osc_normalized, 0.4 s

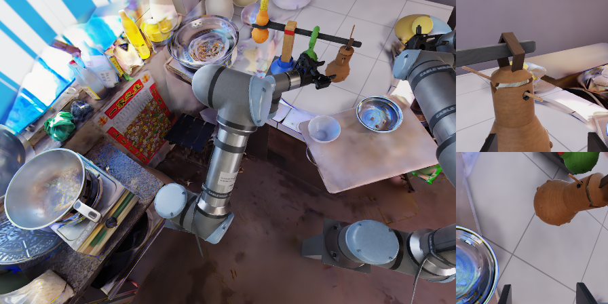R 620 -391 280, 42 29 -86, 86 17 48, 60. L 658 -175 192, 57 -80 -21, -82 -58 -4, 79. Camera -108 3 973, 38 19 -91, 21 -97 -11

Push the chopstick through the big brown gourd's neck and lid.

[0.000, 0.000, 0.000, 0.000, 0.000, 0.000, -0.36, -0.027, 0.009, 0.001, 0.000, 0.000, 0.000, -0.82]
